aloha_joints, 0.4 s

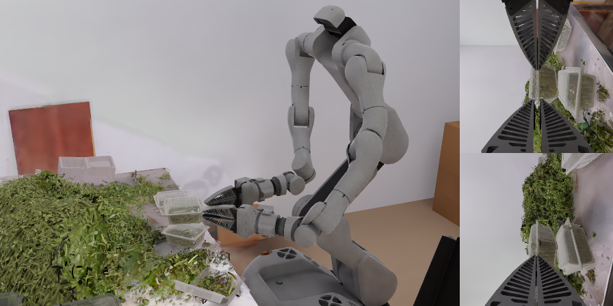R joints -41 17 -67 -49 123 53 37, 548 172 129, 99 13 -2, -2 0 -100, 0. L joints 39 40 14 -46 86 -51 51, 580 252 130, 74 -68 -2, -1 1 -100, 10. Camera 1027 1683 884, -32 -88 -34, -94 35 0
[0.682, 0.699, 0.236, -0.806, 1.501, -0.892, 0.894, 0.08, -0.718, 0.302, -1.161, -0.863, 2.150, 0.929, 0.638, 0.00]

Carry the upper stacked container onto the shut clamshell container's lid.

[0.702, 0.705, 0.226, -0.833, 1.488, -0.898, 0.878, 0.03, -0.724, 0.286, -1.169, -0.898, 2.137, 0.945, 0.614, 0.00]
